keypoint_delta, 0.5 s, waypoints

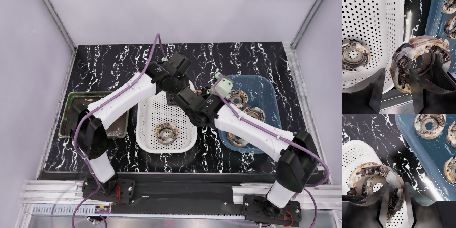R 98 774 459, 32 58 75, 82 23 -52, 25. L 17 781 472, 31 89 33, 94 -34 3, 41. Camera 973, -4 88 48, 100 4 0

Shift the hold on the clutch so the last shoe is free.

R500499500521506487479495513 L501500502505495504497499503
